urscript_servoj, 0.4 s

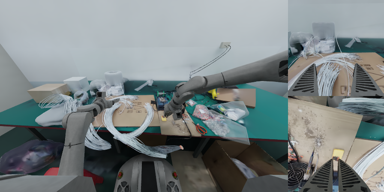R joints 46 -52 -135 -120 -40 17 46, 401 -165 77, 43 6 -90, -15 99 -1, 14. L joints 72 6 -13 -135 -4 64 -10, 499 318 181, 94 1 -35, 1 -100 0, 118. Base. Camera -119 23 573, 86 1 -50, 0 -100 -1
servoj([0.8042, -0.9116, -2.3603, -2.0900, -0.7021, 0.2881, 0.8097]) # right
rq_move(225) # right
servoj([1.2640, 0.1069, -0.2261, -2.3607, -0.0695, 1.1152, -0.1787]) # left
rq_move(3) # left
set_base([0.000, 0.000, 0.0000])

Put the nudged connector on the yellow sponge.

servoj([0.7442, -0.8464, -2.3394, -2.0300, -0.6816, 0.2377, 0.8108]) # right
rq_move(234) # right
set_base([0.000, 0.000, -0.0006])
